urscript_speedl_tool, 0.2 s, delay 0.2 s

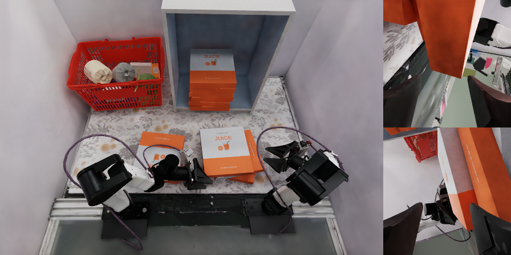R 325 825 367, -67 26 69, 10 96 -26, 67. L 60 877 258, 94 33 6, 33 -94 3, 68. Camera 962, 0 86 52, 100 0 0

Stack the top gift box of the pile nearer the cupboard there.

speedl(in_tool([-0.002, 0.002, 0.000, -0.01, 0.00, 0.02]), a=5) # right
rq_move(53) # right
speedl(in_tool([0.000, 0.000, 0.000, 0.00, 0.01, 0.01]), a=5) # left
rq_move(50) # left
